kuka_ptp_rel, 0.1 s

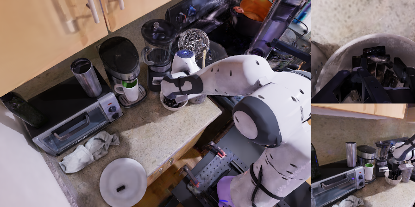R joints -14 14 -2 -131 10 140 -4, 491 -116 52, -7 12 -99, 35 93 9, 46. Camera 202 303 1006, 33 -32 -89, -70 -72 0

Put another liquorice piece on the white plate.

PTP_REL {A1 -0.01, A2 0.29, A3 0.04, A4 -0.07, A5 0.07, A6 0.35, A7 -0.07}
GRIP(46.2)
